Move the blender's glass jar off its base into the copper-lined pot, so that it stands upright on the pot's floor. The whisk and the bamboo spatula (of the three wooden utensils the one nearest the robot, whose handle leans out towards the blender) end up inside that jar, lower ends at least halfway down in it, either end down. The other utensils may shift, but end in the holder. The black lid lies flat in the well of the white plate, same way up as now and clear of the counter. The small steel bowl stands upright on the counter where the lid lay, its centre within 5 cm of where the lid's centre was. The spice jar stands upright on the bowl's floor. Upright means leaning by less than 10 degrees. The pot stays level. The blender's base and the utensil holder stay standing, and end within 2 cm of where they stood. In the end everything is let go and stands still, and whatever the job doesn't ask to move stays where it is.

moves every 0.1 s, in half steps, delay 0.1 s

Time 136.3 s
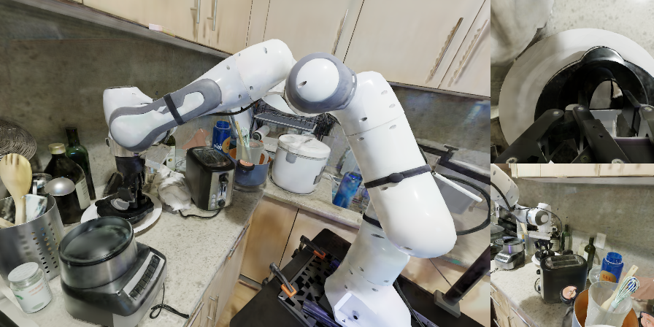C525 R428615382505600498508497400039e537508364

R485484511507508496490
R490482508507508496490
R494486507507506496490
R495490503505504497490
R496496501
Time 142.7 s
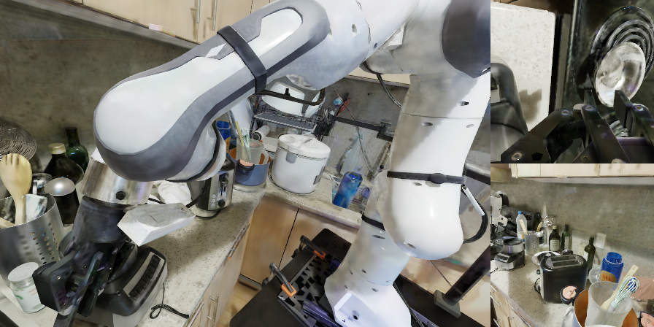C525 R453595289485587453476450416026e565481339

R469526468492502500500
R469500476492500500500
R470488478493500502500
R470484478493500502500
R473486477493498502500
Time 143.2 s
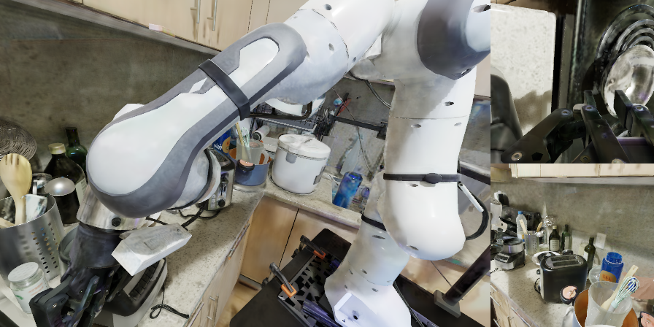C525 R452601287485586452475450417026e559484340

R476490480494498501500
R483498484
R492502490
R499502496
hold
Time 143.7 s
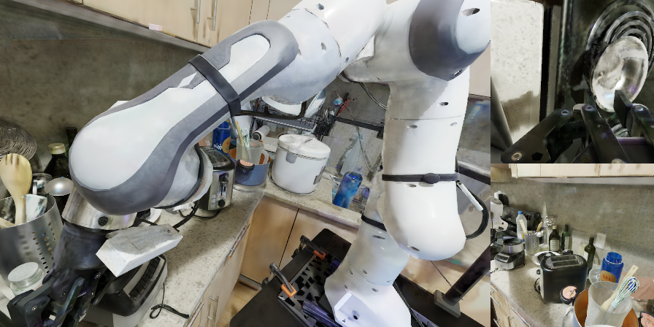C525 R448600284484585450476447419026e557485341

R504498499
R506496501
R505496503
R505498503
R503498503
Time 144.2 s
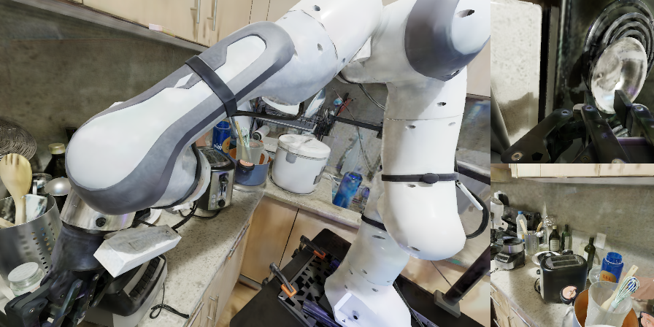C525 R448600283485585449476447419026e556486341

R503498503
R503498503
R503498503
R503498503
R503498503
R503498503
R503498503
R503500503
R503502503
R503502503
R503502503
R503502503
hold
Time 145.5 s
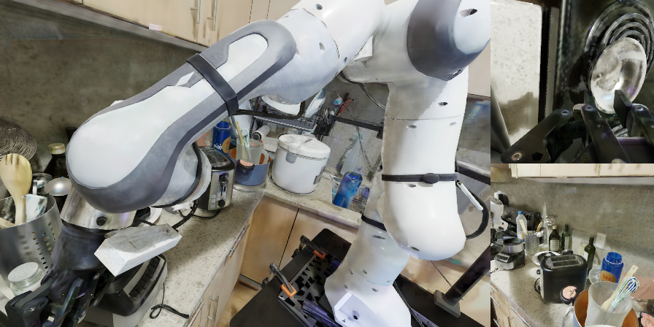C525 R448600284485585449476447419026e556485341

hold
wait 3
R495522488
R490544475
R484562463
R476576453
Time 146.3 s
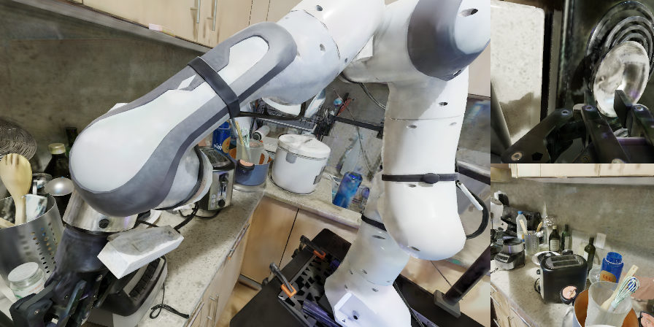C525 R449602283486585449476447418026e556486341

R472580452
R469578458
R468556470
R468536480
R468520488
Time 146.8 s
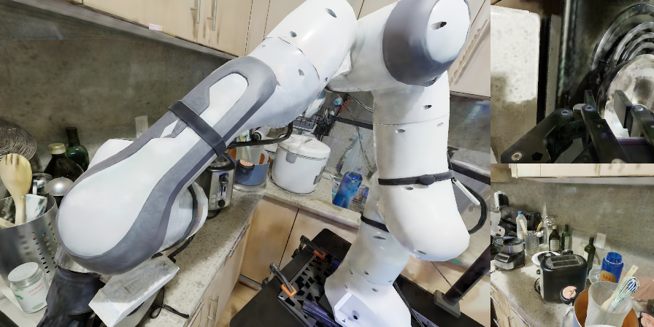C525 R450612277487585449476447419026e549490340

R469514493
R473512492
R478512490
R485512492500502500474
R493508494500502500474
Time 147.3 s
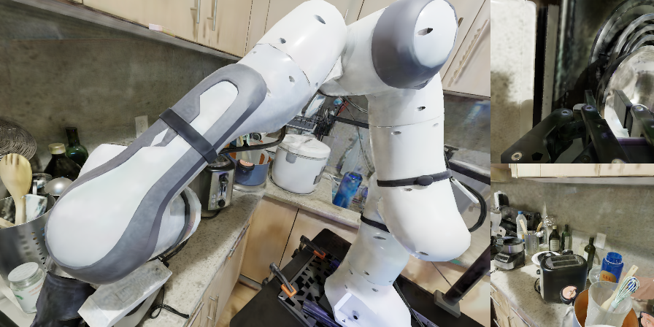C525 R446614276485585449477447418025e546492340

R496502499500502500477
R500498502500502500486
R501496502500500500495
R509502504
R511504505
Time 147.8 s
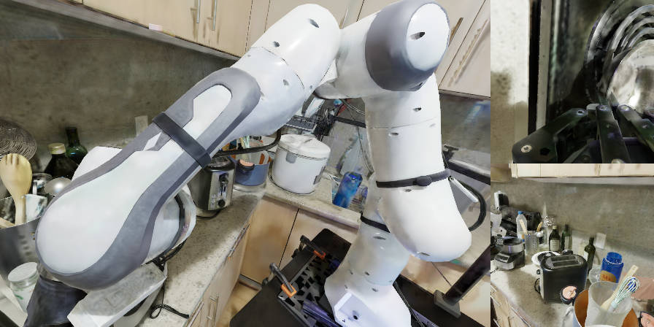C525 R444614275484585449476447419004e545494340

R511504505
R511504505
R511504505
R511504505
R511504505
R511502505
R511502505
R511502505
R509502504
R510502502
R510502502
R510502502
R510502502
R510474502
R510446502
R521406517500490498497
R525368531500480500497
R545370560500458502497
R564390585501438504497
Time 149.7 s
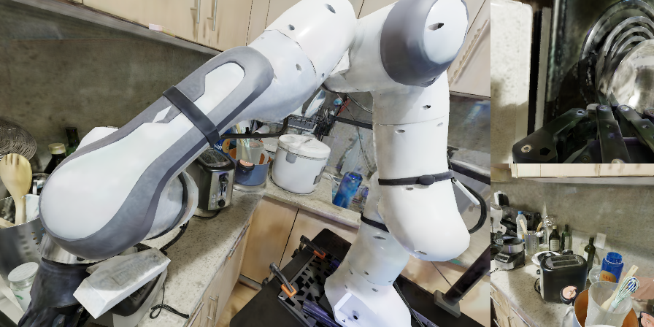C525 R447608276488585448477447418004e549490340

R575420600501426504497
R578442605499420504497
R576454605497418505497
R568458603495416505497
R558464609494416507497
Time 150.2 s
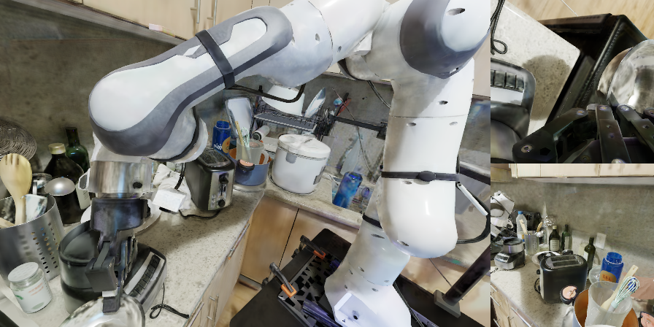C525 R464596298515585450517448416004e560484345

R552468615494416507497
R547478631494422507497
R543488644493426504497
R535502654493432504497
R527512661491436504497
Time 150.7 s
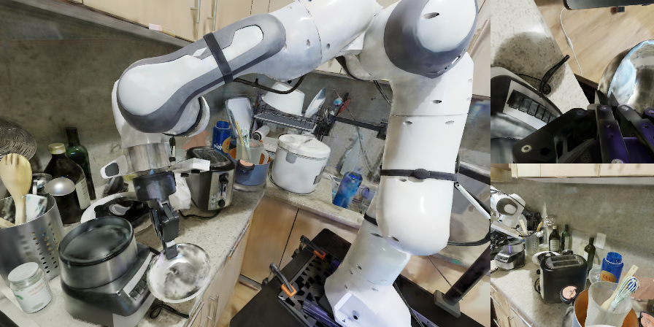C525 R478596324537585463555448434004e561484350

R519524661491438504497
R515530660491440502497
R511538659491442502497
R508542656491442502497
R500574621489454502497
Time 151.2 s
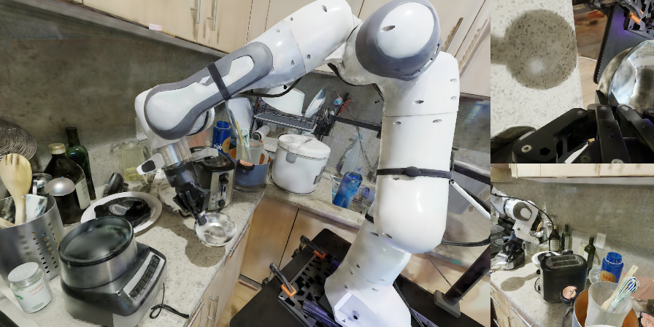C525 R487603358548585479575448459004e558487357

R491604588489466502497
R479608544491478504497
R469602517493486504497
R465562502494492507497
R463526499494494507497
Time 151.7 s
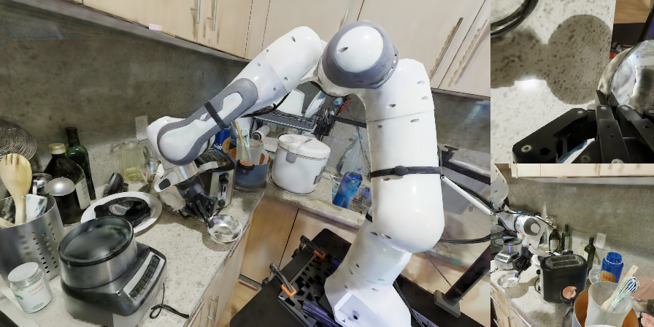C525 R492622372553583485579445473004e552494366

R463500501496494507497
R462488503498496508497
R465488502498496508497
R467490500498496508497
R471492499497496505497
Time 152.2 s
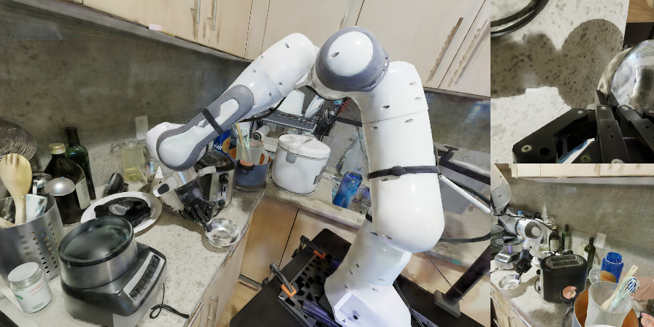C525 R490624372552584485580446474004e550496367

R482496500
R490500498
R499504498
R501504496
R503504497
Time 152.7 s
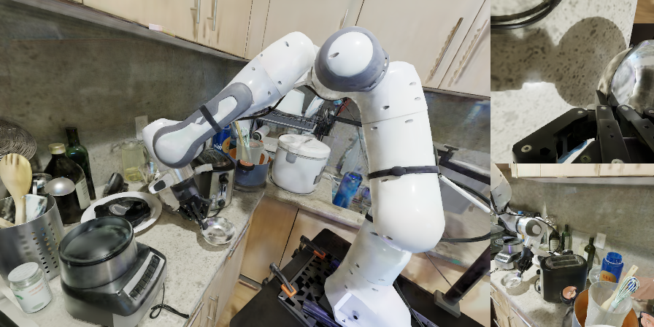C525 R487623372550585485582447476004e550496367

R500500498
hold
R500496498
R501496496
R503496497
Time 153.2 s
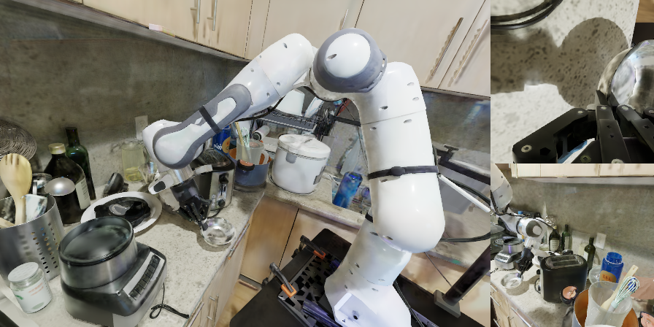C525 R487624372551585485581447476004e550497367

R502496499
R504496499
R502498500
R502498500
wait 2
R500512500
R498526501
R498538501
R493548502
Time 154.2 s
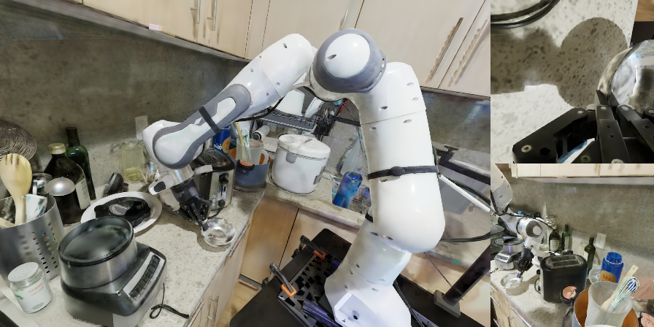C525 R487624372551585484581447476004e549497367

R491542504
R488532505
R488522505
R488514507505498503497
R490512508505498503497
